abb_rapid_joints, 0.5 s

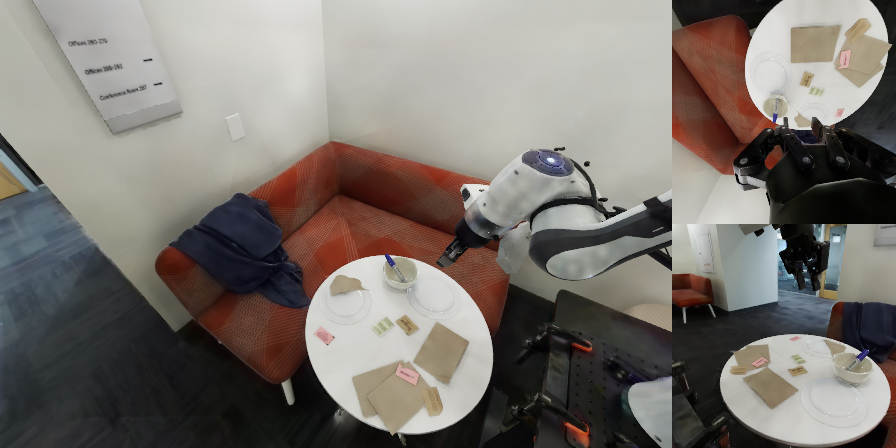R joints -9 -2 4 -149 -18 164 18, 509 -41 318, 29 -11 -95, 15 99 -7, 46. Camera 455 499 867, 45 -60 -66, -82 -57 -4
MoveAbsJ [-9.5,-2.4,4.3,-149.3,-18.3,164.1,18.2], vmax, fine, tool0;
g_MoveTo 45.7;

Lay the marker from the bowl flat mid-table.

MoveAbsJ [-9.3,12.5,-3.3,-142.6,-35.6,177.0,32.8], vmax, fine, tool0;
g_MoveTo 46.0;
